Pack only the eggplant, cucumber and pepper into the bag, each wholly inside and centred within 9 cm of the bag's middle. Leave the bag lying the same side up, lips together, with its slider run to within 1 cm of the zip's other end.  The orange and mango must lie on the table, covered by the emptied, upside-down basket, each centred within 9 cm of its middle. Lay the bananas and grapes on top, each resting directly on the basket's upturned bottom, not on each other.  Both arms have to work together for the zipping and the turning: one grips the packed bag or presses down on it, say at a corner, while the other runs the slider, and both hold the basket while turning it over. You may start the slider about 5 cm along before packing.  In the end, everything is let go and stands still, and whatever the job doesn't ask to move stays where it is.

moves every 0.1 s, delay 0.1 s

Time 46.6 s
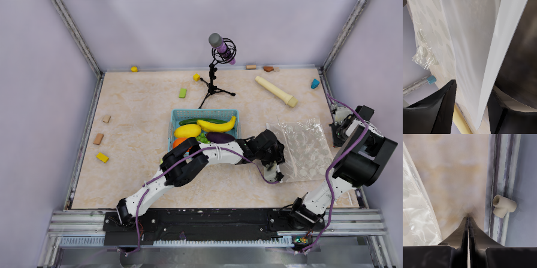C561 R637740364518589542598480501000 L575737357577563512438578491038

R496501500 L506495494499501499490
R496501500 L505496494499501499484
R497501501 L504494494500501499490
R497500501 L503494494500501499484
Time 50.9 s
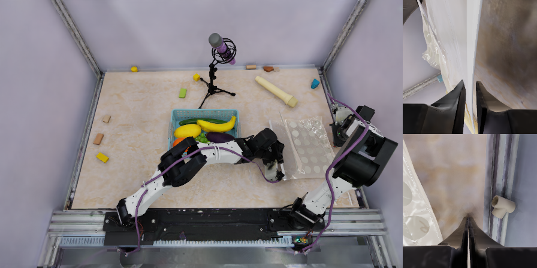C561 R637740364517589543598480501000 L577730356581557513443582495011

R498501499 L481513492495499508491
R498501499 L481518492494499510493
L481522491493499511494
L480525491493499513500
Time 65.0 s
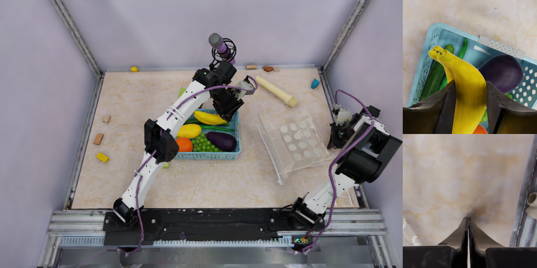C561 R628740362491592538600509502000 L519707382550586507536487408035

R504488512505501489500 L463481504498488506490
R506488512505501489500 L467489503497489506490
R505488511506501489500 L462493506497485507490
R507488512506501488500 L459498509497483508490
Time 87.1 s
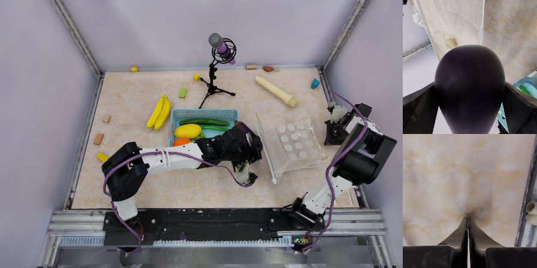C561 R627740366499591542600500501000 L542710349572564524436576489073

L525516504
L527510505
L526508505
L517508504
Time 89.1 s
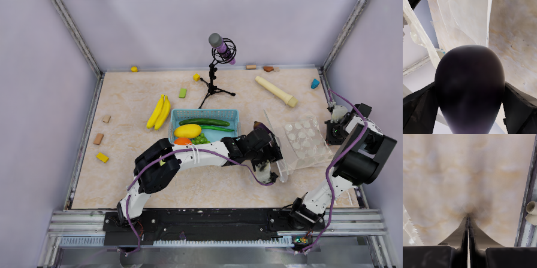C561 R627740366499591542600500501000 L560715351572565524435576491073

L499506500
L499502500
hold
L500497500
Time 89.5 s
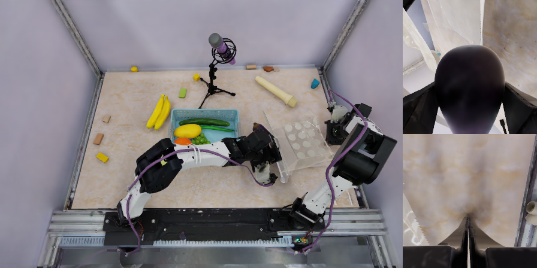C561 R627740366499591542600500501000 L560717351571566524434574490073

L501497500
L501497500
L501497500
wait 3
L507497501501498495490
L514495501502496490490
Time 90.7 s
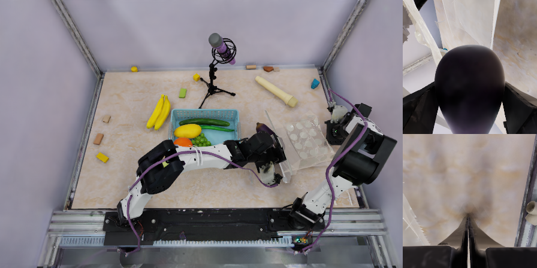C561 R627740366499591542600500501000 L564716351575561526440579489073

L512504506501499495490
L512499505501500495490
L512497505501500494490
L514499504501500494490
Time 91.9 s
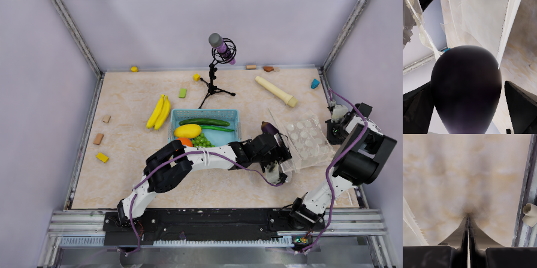C561 R627739367500590543600499501000 L569717353578555529445583490083

R497502497 L503506500
R497502497 L501507500
R498502497 L499507500
R498501497 L498508500
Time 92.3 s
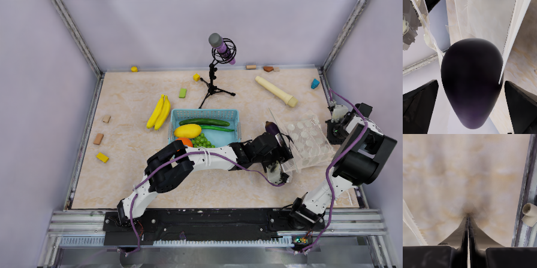C561 R627739367500590543600499501000 L571716353580553528448585490083

R498501497 L497508500
R498501497 L497508500499500503500
R498502497 L497508500499500503500
R498501497 L497508500499500503500
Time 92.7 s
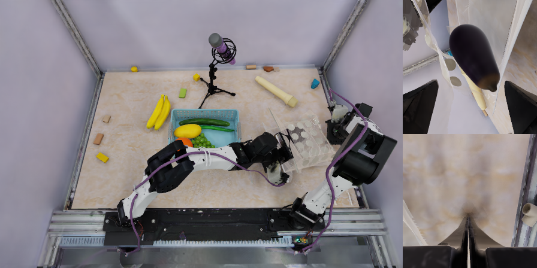C561 R627739367500590543600499501000 L571716353580553528448585490083

R498501497 L497508500500500503500
R498501497 L496508500500500503500
R498502497 L496508501500500503500
R498501498 L496508501500500503500
R498501498 L496508500500500503500
R498501498 L496508501500500503500
R498501497 L496508500500500503500
R498501497 L496507501500500503500
R498501498 L496508501500500503500
R498502498 L487501497500500503500
R498502498 L478494494500500503500
R499502498 L468488491500500503500
L463477489
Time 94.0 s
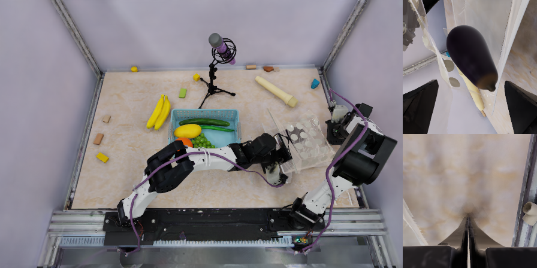C561 R627740365499591541600501501000 L568720351578556527445582489083

R502500503 L462457489
R505499507503500497500 L463440490503500496500
R505499507503500497500 L460431489503500495500
R505499507503500497500 L457433488503500496500
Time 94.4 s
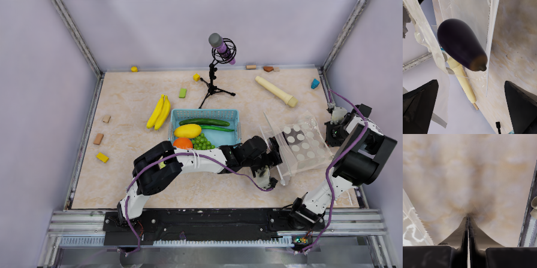C561 R626740364498592539600502501000 L558713347578557527444582489083

R505499507503500497500 L448443500501499498500
R505499507503500497500 L441453512499498500500
R505499507502499498500 L438471521491488504500
R505499506 L437486525483479507500
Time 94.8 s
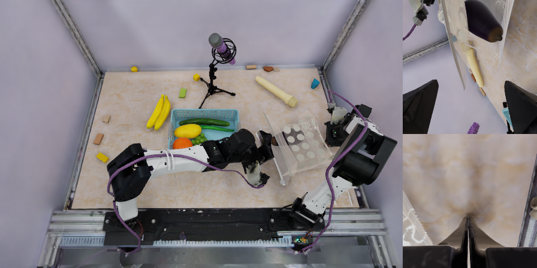C561 R626740365499591541600501501000 L545697349578555530447584486083

R503499504 L440498519475472508500
R502500503 L442500517471468508500
R502500502 L441496518470465507500
R502500502 L437496521470463508500
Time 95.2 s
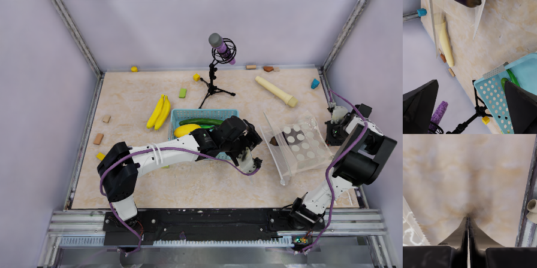C561 R626740365499591542600500501000 L532698356566568533449572454083

R502500501 L435502520469462509500
R502500501 L435511516467463511500
R502500501 L434518512466463513500
R502499501 L434517510465464513500
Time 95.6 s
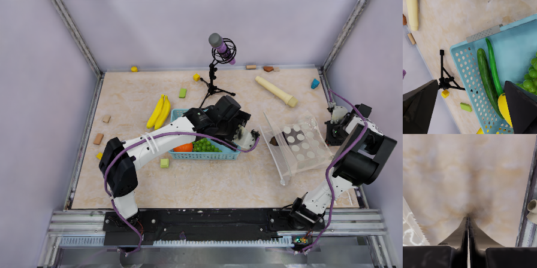C561 R626740365499591542600500501000 L518697366549580534468553422083

L434514507466464512500
L435510504465464511500
L436509500465465510500
L438509498464465510500
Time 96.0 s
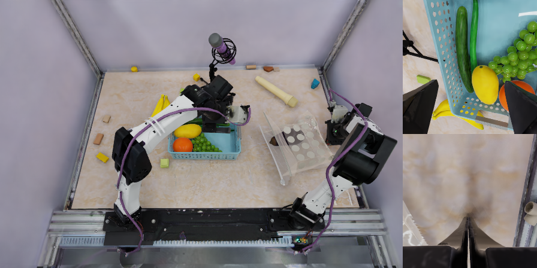C561 R627740366499591542600500502000 L503701375531592525497527404083

L442515494469472509500
L446519490473478507500
L452526486480487505500
L460528489487494502500
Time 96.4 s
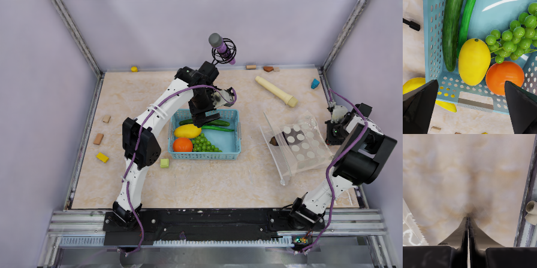C561 R627740366499591541600500502000 L488707380520598510522506403083

L473521489492498501500
L486503493498500498500
L498483498503502495500
L499480498503502495500
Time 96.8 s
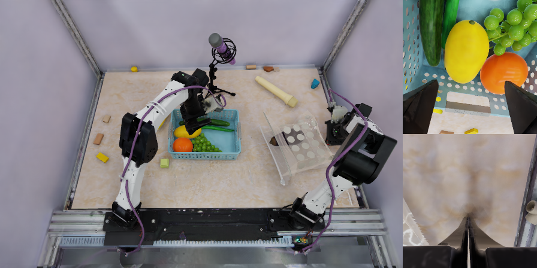C561 R627740366499591541600500502000 L481718379515599502526498403083

L497480495502502496500
L497480494502502496500
L497481494502502497500
L497484494501501497500
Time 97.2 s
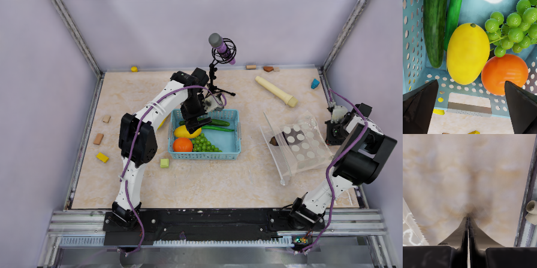C561 R627740366499591541600500502000 L482715378518598503524499403083

L497491496
L496500496
L495506497497500502500
L496507497497500502500
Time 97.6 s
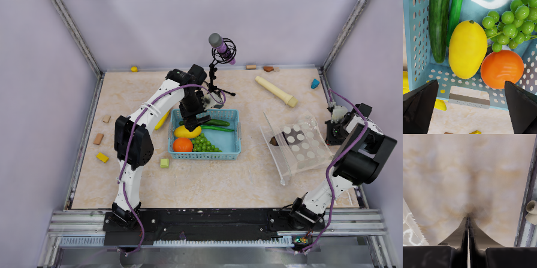C561 R627740366499591541600500502000 L482711378521598505523500403083

L498506498
L499505499
L500504500
L500504501
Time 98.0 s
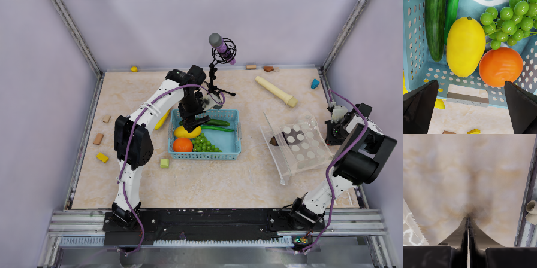C561 R627740366499591541600500502000 L481711377520598504523499403083

L500504501
L500504501
L500504501
L500504501
L501504501
L501502501
hold
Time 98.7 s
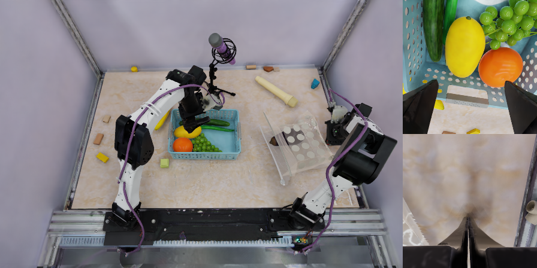C561 R627740366499591541600500502000 L481713377519598503523498403083

hold
L500498501
L501498501
L501512504501495500500
L500526507501490500500
L500525507501491500500
L501527510502489500500
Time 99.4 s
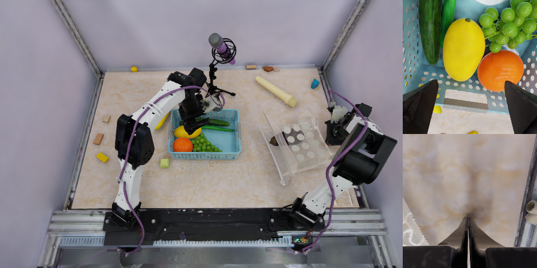C561 R627740366499591541600500502000 L480718376518598501527496404083

L503524514504490499500
L502525512504490499500
L501525510503492500500
L501521509503494500500
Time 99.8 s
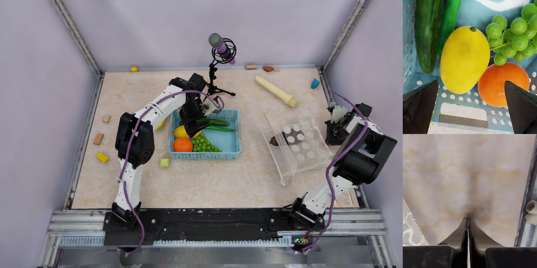C561 R627740366499591541600500502000 L480725377518598502533496406083

L501518509503496500500
L501515507503497500500
L500514506503497500500
L500513506503497500500
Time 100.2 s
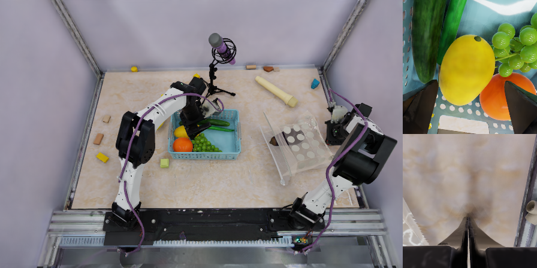C561 R627740366499591541600500502000 L481729378519598503534497406083

L500512506502497501500
L500511506502497501500
L500510505502497501500
L499508505502497501500
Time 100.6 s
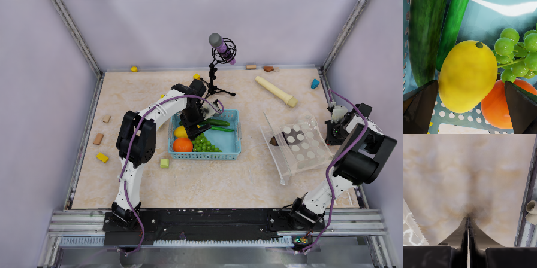C561 R627740366499591541600500502000 L481732378519598503534497406083

L499505504502497501500
L499504504502497500500
L499504504502497500500
L499504504502497501500
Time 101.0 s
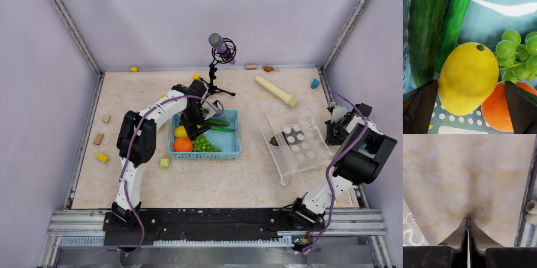C561 R627740366499591541600500502000 L481733378519598503534497406083

L500502504502498500500
L501501503
hold
hold
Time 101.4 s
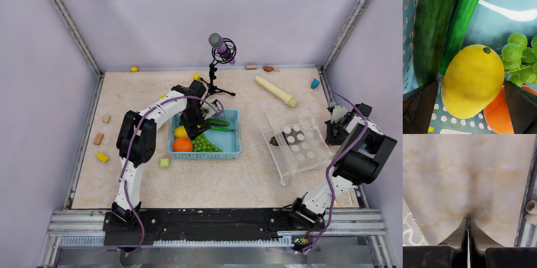C561 R627740366499591541600500502000 L481733380519598506536499407083

hold
hold
L500500499500500501460
L500500499500500501460
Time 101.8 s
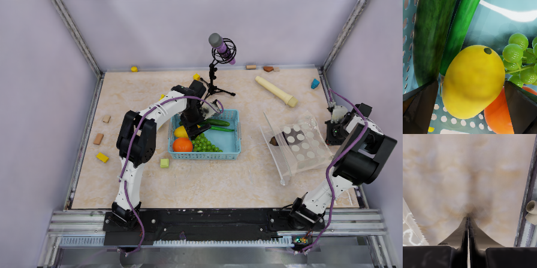C561 R627740366499591541600500502000 L481733380519598506536499407071

L500500499500500500460
L500500499500500500460
L500500499500500500460
L500499499500500500460
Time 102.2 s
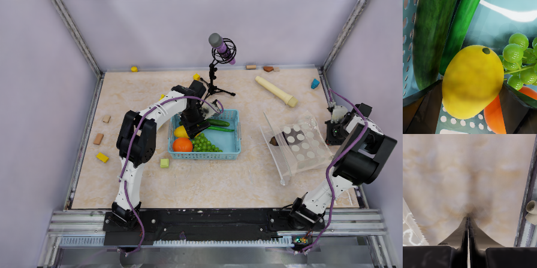C561 R627740366499591541600500502000 L481734380519598506537499407067

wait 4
L500487499
L500475499
L500457497
L500441495
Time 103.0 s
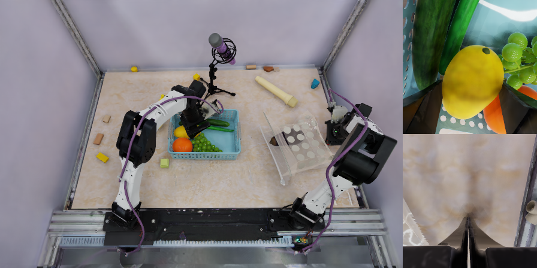C561 R627740366499591541600500502000 L481731380518598505537498407067

L500431491
L498426485
L499434471
L500444458
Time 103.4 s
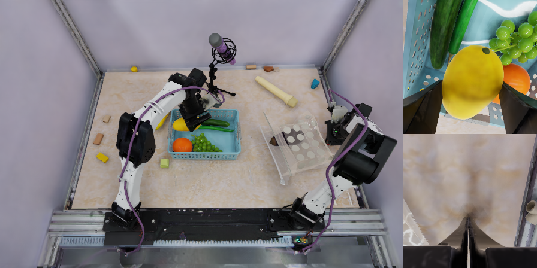C561 R627740366499591541600500502000 L481715380518598507538500407067

L500459457
L501471454
L501482454
L501490451
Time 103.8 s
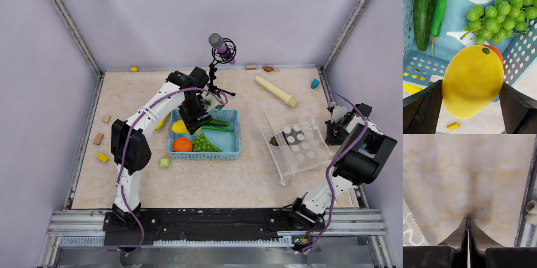C561 R627740366499591541600500502000 L481708366516599504537497407067

L506488465503499498490
L510486469505498496490
L510486469506497495490
L509490461504497496490
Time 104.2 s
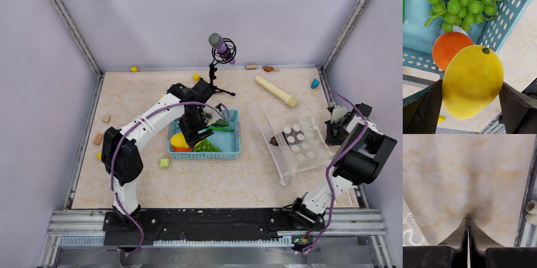C561 R627740366499591541600500502000 L482708353514599502537497407067

L509488470504498496490
L510488470505498495490
L510490469504498496490
L508493460504498497490
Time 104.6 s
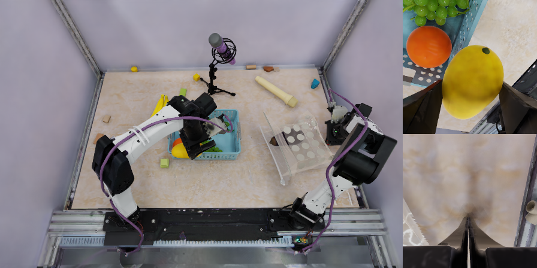C561 R627740366499591541600500502000 L483708342514599503538498407067

L509490468504498496490
L508496470504497495490
L507502471504496495490
L506505475503497496490
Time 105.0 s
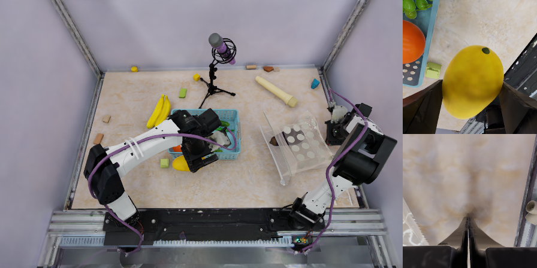C561 R627740366499591541600500502000 L484708330514599504538498407067

L508515480503498496490
L509523490504498495490
L508525496504498495490
L509527499504499495490
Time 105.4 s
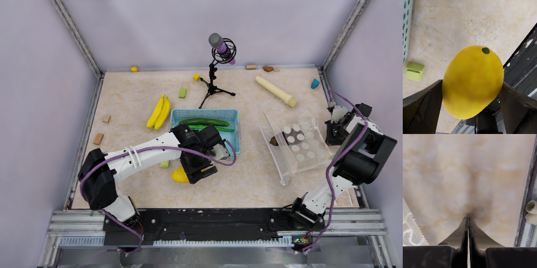C561 R627740366499591541600500502000 L483717322512599503539498408067

L513523501505499493490
L513524502505500493490
L512516502504500493490
L513512504504500493490
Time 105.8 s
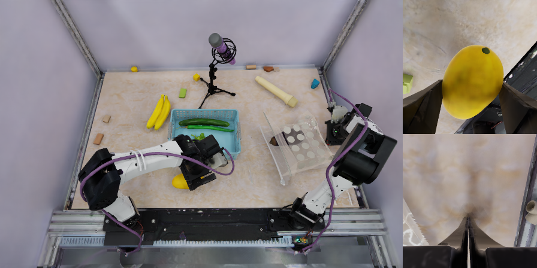C561 R627740366499591541600500502000 L483727321512599503539498408067

L513509504504500494490
L511510503503500495490
L510509502503501496490
L509506503502501496490
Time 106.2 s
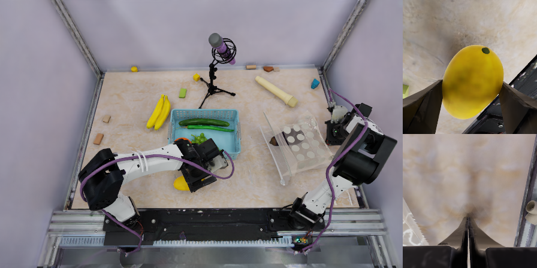C561 R627740366499591541600500502000 L484730321515599505540499408067

L509506503502501497490
L508506503502501497490
L507508502
L506510502
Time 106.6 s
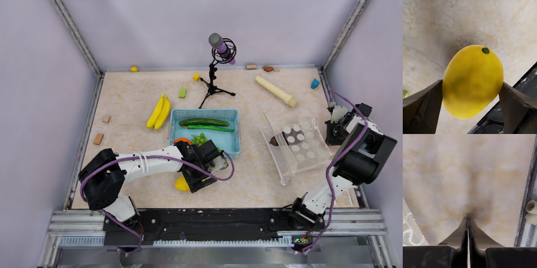C561 R627740366499591541600500502000 L484732321517598506540499408067

L506508502
L507505502
L507502502
L506501502
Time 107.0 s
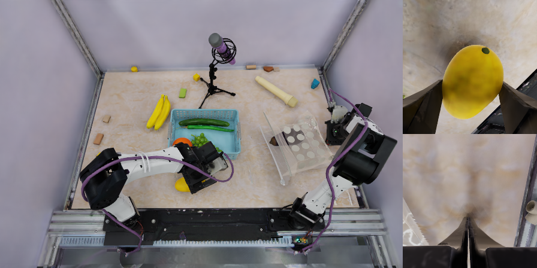C561 R627740366499591541600500502000 L485734321517598506540499408067

L505501502
L505501501
L504501501
L503500501
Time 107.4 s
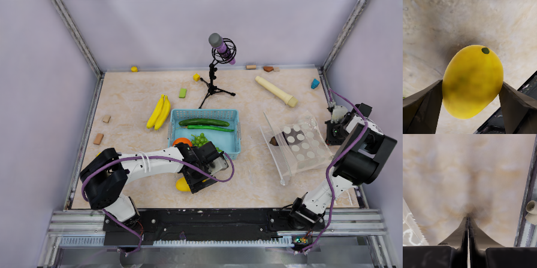C561 R627740366499591541600500502000 L485734321518598507540499408067

L502500501500500500514
L501499501500500500514
L501499501500500500514
L501498501
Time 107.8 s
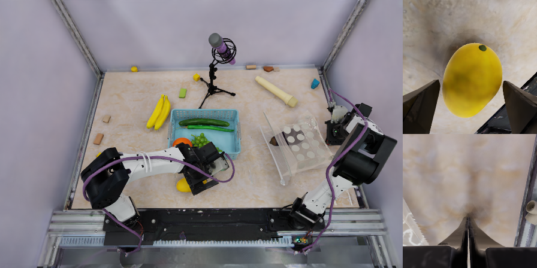C561 R627740366499591541600500502000 L486735321518598506539499408080

L501498501
L501498501
L501498501
L501498501
L501498501
L501498501
L501498501
hold
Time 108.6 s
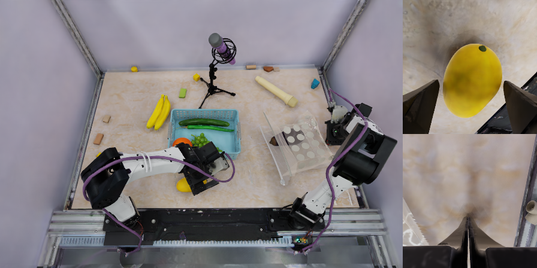C561 R627740366499591541600500502000 L486734322518598507539499408080

hold
hold
hold
L498478504500500501484
L497456510500500501484
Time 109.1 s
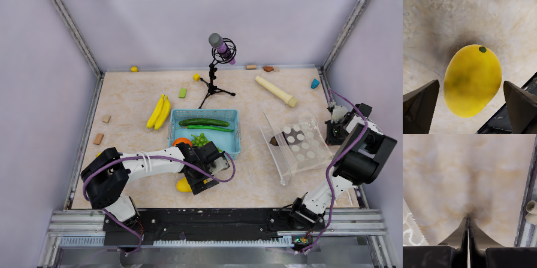C561 R627740366499591541600500502000 L486734322518598507539499408076

L497437514500500500472
L492430515500501501483
L483435516498501503473
L479441517497502504484
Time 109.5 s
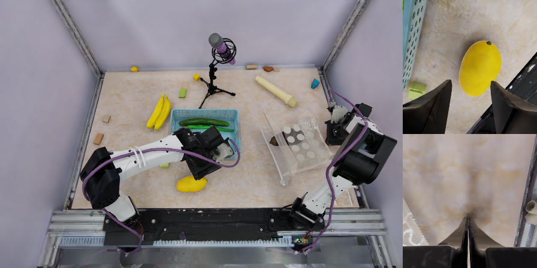C561 R627740366499591541600500502000 L490713329521597510540501408044

L477460524499505503489
L478479529501508502500
L481495529501511502500
L486501533502512500500
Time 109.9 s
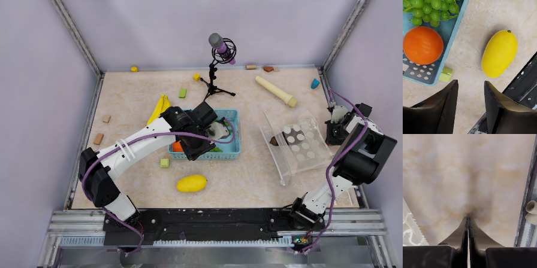C561 R627740366499591541600500502000 L485701340522597514539504408033

L491501539504513497500
L494501543505513495500
L499501536505511494500
L503500538506511493500
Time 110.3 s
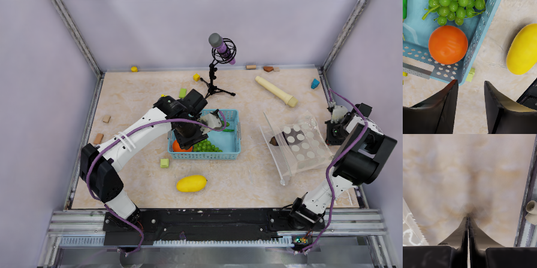C561 R627740366499591541600500502000 L480702351523596515532507405033

L504499541507512492500
L503498548508512492500
L503499542508510492500
L503500541508511492500
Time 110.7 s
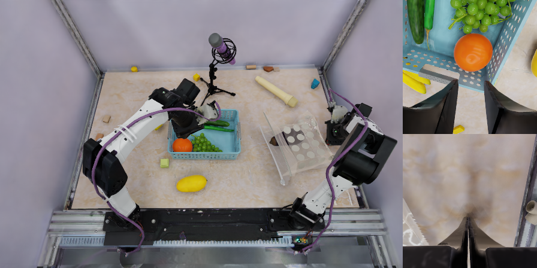C561 R627740366499591541600500502000 L478702363528594519526511404033

L504501541508513492500
L503500548509513491500
L504500539507510492500
L505508533506509493500
